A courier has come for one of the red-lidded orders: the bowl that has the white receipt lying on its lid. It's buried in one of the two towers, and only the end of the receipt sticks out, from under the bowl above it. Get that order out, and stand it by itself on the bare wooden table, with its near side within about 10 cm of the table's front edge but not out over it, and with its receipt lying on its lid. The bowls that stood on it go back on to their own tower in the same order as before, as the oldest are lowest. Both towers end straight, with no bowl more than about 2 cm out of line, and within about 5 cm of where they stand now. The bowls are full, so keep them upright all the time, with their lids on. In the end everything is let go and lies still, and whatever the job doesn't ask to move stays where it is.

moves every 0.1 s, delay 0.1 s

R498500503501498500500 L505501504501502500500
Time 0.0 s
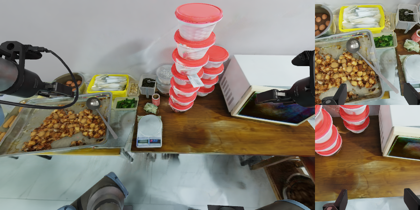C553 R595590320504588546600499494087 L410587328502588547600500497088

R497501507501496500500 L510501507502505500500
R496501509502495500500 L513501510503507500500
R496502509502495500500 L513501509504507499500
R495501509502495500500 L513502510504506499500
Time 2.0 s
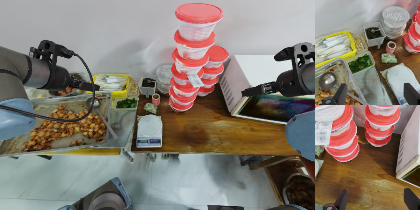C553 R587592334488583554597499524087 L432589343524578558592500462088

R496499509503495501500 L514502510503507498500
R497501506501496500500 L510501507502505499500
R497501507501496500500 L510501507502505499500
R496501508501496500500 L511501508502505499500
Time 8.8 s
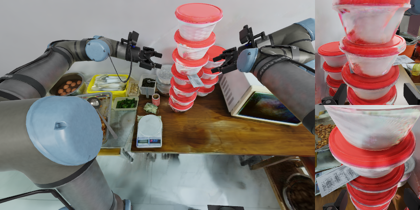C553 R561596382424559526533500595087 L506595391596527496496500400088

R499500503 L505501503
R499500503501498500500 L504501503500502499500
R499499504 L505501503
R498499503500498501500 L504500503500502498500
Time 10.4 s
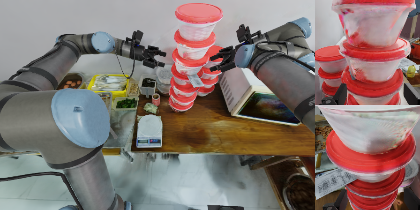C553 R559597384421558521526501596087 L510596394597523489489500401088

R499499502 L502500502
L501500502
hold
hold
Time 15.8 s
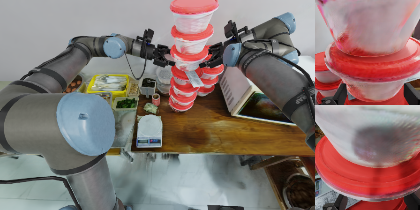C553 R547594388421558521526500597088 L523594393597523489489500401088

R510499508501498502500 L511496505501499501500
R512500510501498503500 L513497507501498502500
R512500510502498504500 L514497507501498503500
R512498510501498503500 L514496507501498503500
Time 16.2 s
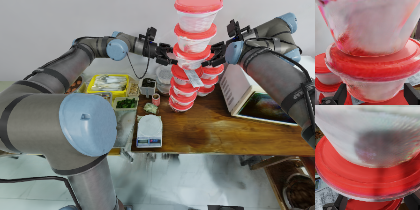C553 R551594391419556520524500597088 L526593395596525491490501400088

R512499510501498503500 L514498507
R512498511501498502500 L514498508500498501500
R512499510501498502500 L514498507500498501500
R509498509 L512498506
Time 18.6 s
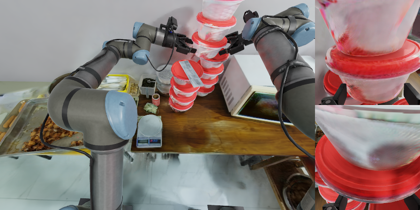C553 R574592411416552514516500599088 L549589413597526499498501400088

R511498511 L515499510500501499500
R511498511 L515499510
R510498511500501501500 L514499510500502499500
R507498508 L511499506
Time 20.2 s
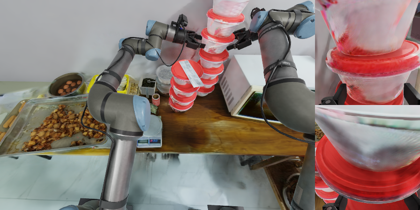C553 R589593424416552516518500598088 L564590428597523497496502400088

R503505504 L508506502
R501505503 L506506500
R500505501 L504507498
R499506501 L503508498
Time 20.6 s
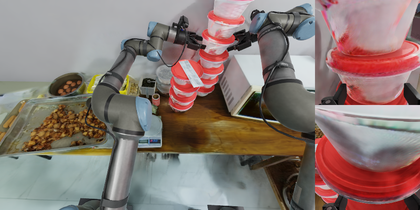C553 R591596426416552516518500598088 L566593429597523497496501400088

R499506501 L503507498
R499503500 L503503498
R499502500 L503504498
R499501499 L503504498
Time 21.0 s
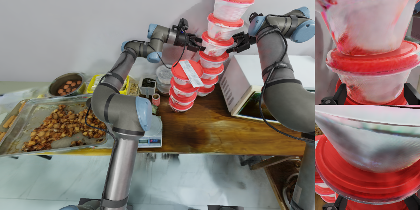C553 R591599426416552516518500598088 L566595429597523497496501400088

R499502500 L503505498
R499503500 L503506498
R499503500 L502506498
R499503500 L502505498
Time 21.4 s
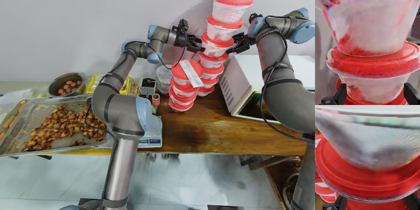C553 R591599426416552516518500598088 L566596429597523497496502400088

R499502500 L502504498
R499502500 L502502498
R499503500 L502503498
R499503500 L502503498
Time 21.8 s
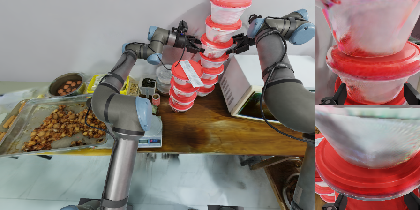C553 R591600426416552516518500598088 L566598429597523497496502400088

R499503499 L502503498
R500503499 L502503498
R500503499 L501503499
R500502500 L500502499
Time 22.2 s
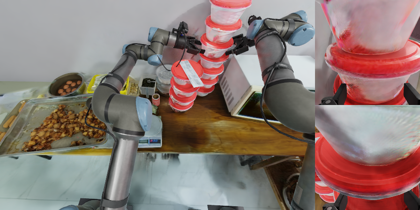C553 R591602426416552516518500598088 L566599429597523496496501400088

R501503499 L500502500
R501503499 L499503500
R501503499 L499502500
L499503500
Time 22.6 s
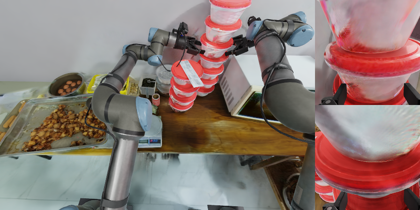C553 R591603426416552516518500598088 L566600429597523496496501400088

hold
hold
hold
R506498499500502500500 L494497500
R511496498500504500500 L489494500
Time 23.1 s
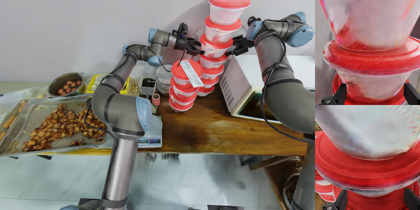C553 R591603426416552516518500598088 L566601428597523496495501400088

R515494497500505500500 L485493501
R512494497500504500500 L488494501
R512494496500503500500 L487495501500501500500
R512494495500503501500 L486495500
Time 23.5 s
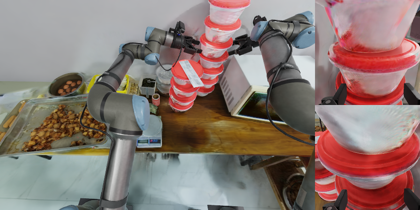C553 R596601425417552520523500597088 L562598429597523496495502400088

R514493494500504501500 L484494500
R514493494500504501500 L485495500
R508495491500503500500 L485496498500501501500
R501498487 L484498497500501502500
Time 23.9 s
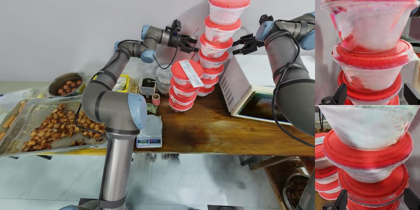C553 R600599423417551524528500596088 L557597429597523495494502400088

R496499484 L484498495500502502500
R497499483500501501500 L484499495500501502500
R498498487 L487499496
R496499487 L487500495500501502500
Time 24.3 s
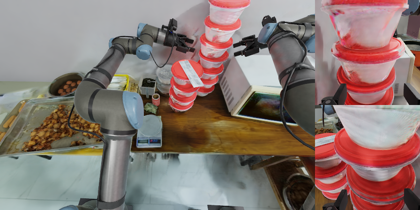C553 R600598418418551525529500596088 L551596427597525493493502400088

R493500488 L486501495500501503500
R491502485500500501500 L484501493500502503500
R491501486 L485501493500502503500
R491501486501499502500 L485501493
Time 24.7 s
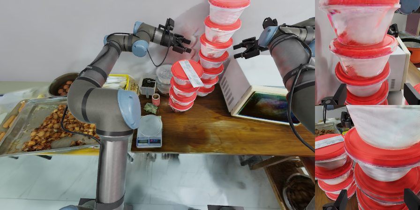C553 R598598413417550525529500596088 L546596425596528492491501400088

R490501486 L485501493500501503500
R490501486 L485501493500501502500
R492500487 L487501494500502502500
R492501488 L487502494500502502500
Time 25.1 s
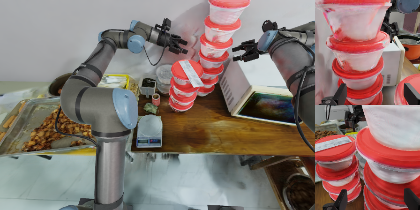C553 R595599408416549525528499596088 L541596422595530490489501401088

R491502488500500501500 L487502493500502503500
R489502487 L486502492500502503500
R489501487500499502500 L486502492500502503500
R489502487 L485503492500502503500
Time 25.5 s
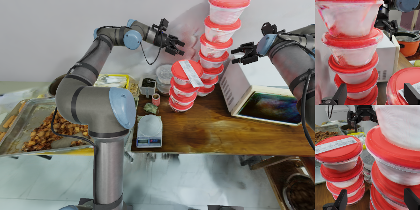C553 R592599403416548525528500596088 L537597420593533487486501401088

R489502487 L485502492501502503500
R489502486500499501500 L485503491501502503500
R489501487 L486502492500501503500
R489503488501499502500 L487503492500501503500
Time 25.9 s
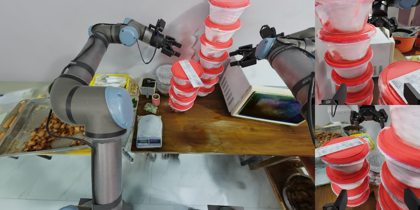C553 R588600398415547524527500596088 L531598417592537485484501401088

R488503489 L487503492500502503500
R488504489 L486504491501502503500
R488503488500500501500 L486503491500502503500
R488504488 L486503491500502503500
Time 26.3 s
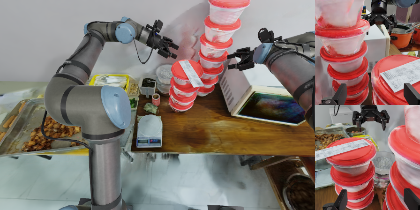C553 R584601394414545524527499596088 L527599414590540484482501402088

R488504488500499502500 L486503491500502503500
R488504489 L486503491501502503500
R489503489 L487503492501502503500
R487504490 L487505492500502503500
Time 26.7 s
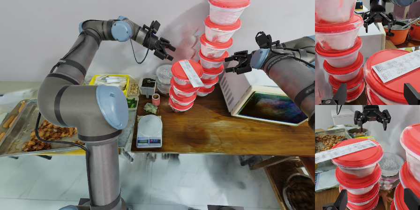C553 R581602390413544524526500597088 L522600410588543482479501402088

R487505491500500501500 L487506491500502503500
R486507492 L487506490500502503500
R486507492500501502500 L488507490501502503500
R486507492 L488507491500502503500
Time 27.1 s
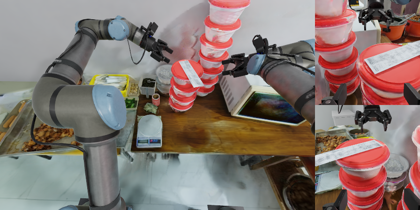C553 R576604387413543524526500596088 L518602407586546480477500403088

R486507492 L488507491
R486506493500500501500 L488506491500502502500
R487506493 L489506491501501502500
R488507495500501501500 L491507492501502503500
